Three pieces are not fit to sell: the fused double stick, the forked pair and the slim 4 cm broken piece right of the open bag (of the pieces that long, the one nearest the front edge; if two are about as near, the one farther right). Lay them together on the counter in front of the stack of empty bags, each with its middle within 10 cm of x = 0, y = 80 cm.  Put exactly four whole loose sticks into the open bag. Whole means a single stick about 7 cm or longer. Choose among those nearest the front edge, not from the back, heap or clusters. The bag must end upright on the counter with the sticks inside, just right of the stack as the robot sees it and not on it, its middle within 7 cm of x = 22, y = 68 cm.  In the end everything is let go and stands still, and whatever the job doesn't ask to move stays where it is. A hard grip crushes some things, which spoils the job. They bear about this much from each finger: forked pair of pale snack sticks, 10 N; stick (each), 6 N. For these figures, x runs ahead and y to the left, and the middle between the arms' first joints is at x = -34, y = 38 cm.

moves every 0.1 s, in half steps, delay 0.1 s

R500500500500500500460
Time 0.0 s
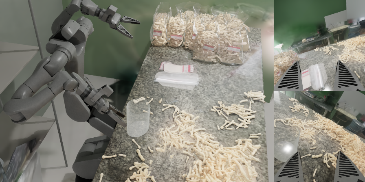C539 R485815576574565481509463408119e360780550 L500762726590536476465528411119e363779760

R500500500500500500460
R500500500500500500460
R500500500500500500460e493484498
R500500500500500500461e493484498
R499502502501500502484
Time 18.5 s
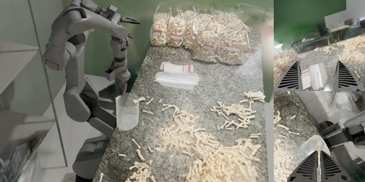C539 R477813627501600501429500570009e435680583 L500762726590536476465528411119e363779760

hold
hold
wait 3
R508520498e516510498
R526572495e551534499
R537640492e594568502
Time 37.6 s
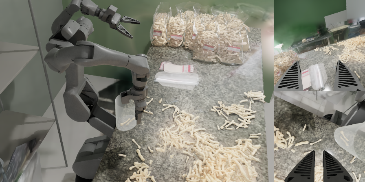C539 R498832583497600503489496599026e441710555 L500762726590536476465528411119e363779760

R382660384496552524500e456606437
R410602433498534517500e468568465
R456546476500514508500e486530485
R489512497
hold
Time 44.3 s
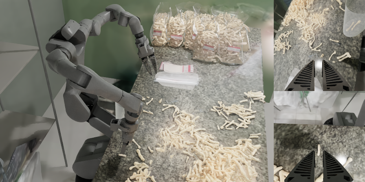C539 R480859563485599503520500598026e434730543 L528817686537587466407537496024e458749783

L511492480504508499500e532494487
L511494480504508501500e536490486
L516482483503508497500e532486487
L515484486505508497500e527484486
L509492487508510498500e531482485
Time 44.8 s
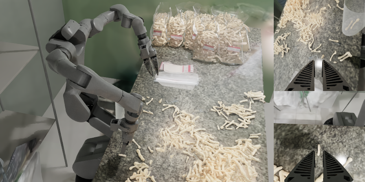C539 R480859563485599503520500598026e434730543 L529819682533589468407535504024e466747780

L514482490507508496500e527478486
L511484493508508498500e524478487
L511482495508508498500e520476489
L512482497507506496500e516476490
L510484499507506496500e514476490
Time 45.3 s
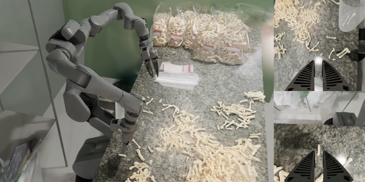C539 R480859563485599503520500598026e434730543 L530820682529592474407533513024e472742776

L507486504508506498500e511478493
L507486504508504498500e509478494
L507488504505504497500e509478494
L507486504505504497500e505480495
L504492507506502498500e505484495
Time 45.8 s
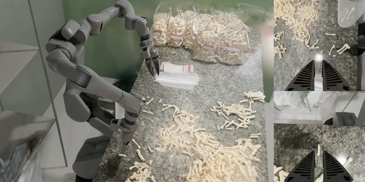C539 R480859563485599503520500598026e434730543 L531819684529593479407533518024e475737774

L503490505506502498500e505486495
L503492505e503488497
L505492503e499490498
L502496501502502499500e500494500
Le501496498
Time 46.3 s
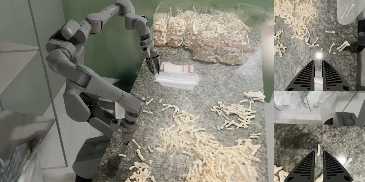C539 R480859563485599503520500598026e434730543 L531818686529594482408533520024e476735774

hold
hold
hold
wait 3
L500504492500502500500e505500497
L501516471501510504500e523502484
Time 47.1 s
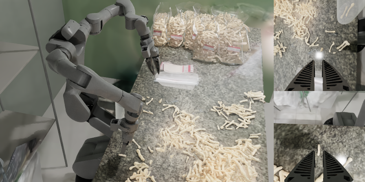C539 R480859563485599503520500598026e434730543 L531818686529594483408533521024e477734772

L503530441502520508500e544500463
L505544418503528512500e562498444
L505554403505536511500e571494425
L504568400509540510500e574488406
L502578406515544508500e571480388
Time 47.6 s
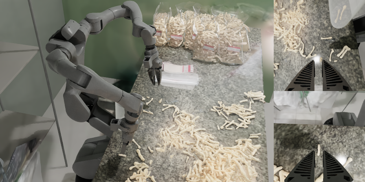C539 R480859563485599503520500598026e434730543 L531831669516597482412523543024e490734760

L508580421518544506500e562474376
L519578439521542503500e548470369
L531572463524540498500e533466369
L545560484525536493500e519466377
L555542498522530490500e507470393
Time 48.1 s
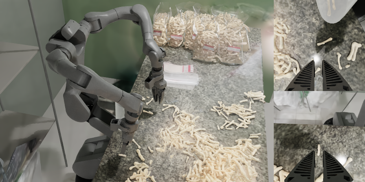C539 R480859563485599503520500598026e434730543 L535854657508600497433507574024e502728730

L559526503518526489500e497474412
L551512505514520490500e495480433
L533500501509510494500e495488458
L514496498e497494482
hold
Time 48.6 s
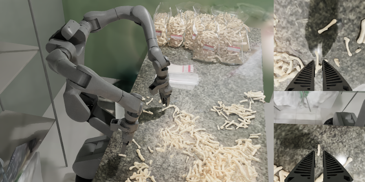C539 R480859563485599503520500598026e434730543 L546860659515599509446501584024e503723712

hold
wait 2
L498504501500500500495
L499508498500500500495
L499508498
L498508501
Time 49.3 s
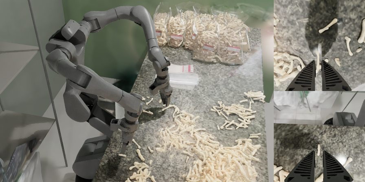C539 R480859563485599503520500598026e434730543 L546860658515598509446501584019e502723711

L498510501
L500512500e498500486
L500514500e498500486
L501504496
L499504498
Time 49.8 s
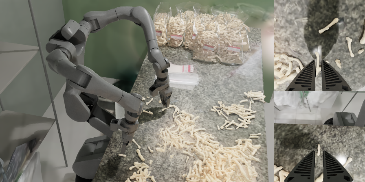C539 R480859563485599503520500598026e434730543 L546862658515598509446501584019e502724710

L500508500
L500512500
L498512501
L498508501
L501510502
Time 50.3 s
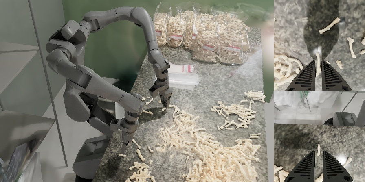C539 R480859563485599503520500598026e434730543 L546864658515598509446501584019e503725709

L501512502
L498512501
L500510500
L502510501
L502508501
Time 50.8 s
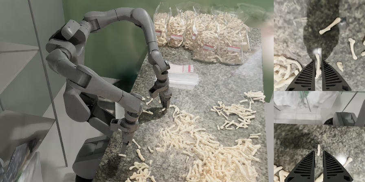C539 R480859563485599503520500598026e434730543 L546865658515599508446501584019e503726709

L500500500
hold
L500498500
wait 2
L501496502
L501496504
L503496503
L503498503
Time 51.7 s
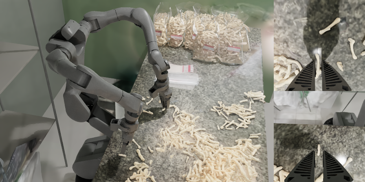C539 R480859563485599503520500598026e434730543 L546865658515599508446501584019e503725709

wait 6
L500502500
hold
L500504500
L500504500
L500506500
L499506498
L499506498
L499506498
L500500500
hold
L500498500
hold
hold
hold
hold
L500486500500500500539
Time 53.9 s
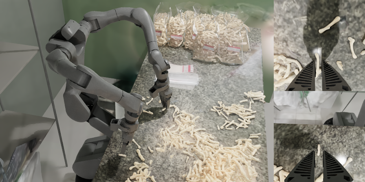C539 R480859563485599503520500598026e434730543 L546865658515598509446501584019e503725709

L500472500500500500539
L501478502500500500521
L499490502
L498496507499502502500
L498496509
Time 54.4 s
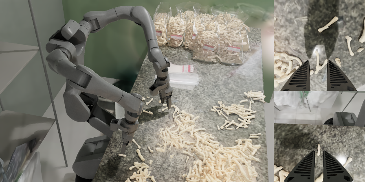C539 R480859563485599503520500598026e434730543 L547862659515598509447501585057e502723710

L501496510
L502496508
L502496508
L502496506500502500500
L502498506
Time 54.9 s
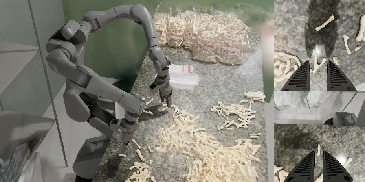C539 R480859563485599503520500598026e434730543 L546861661514599508447501585057e502722713

L502502506
L500502508499502502500
L500502506
L503500503e497492497
L504500501e498492492
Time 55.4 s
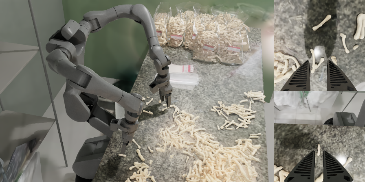C539 R480859563485599503520500598026e434730543 L546861663513599508449500586057e502722714

L503496495
L501498496
hold
hold
hold
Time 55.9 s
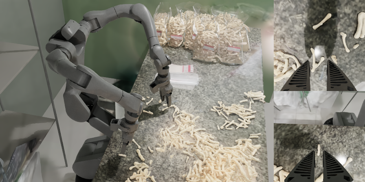C539 R480859563485599503520500598026e434730543 L547861663514599508449500586057e502721713

hold
L498504499
L498508499
L498510499500498500500
L496512501
L499512502
L499512502
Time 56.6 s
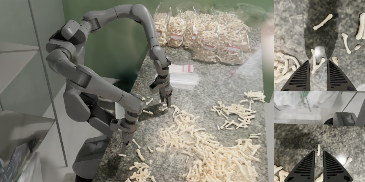C539 R480859563485599503520500598026e434730543 L546862663514599507448501586057e502722713

L499512502
L501508502
L501508502
L501510502
L501512504
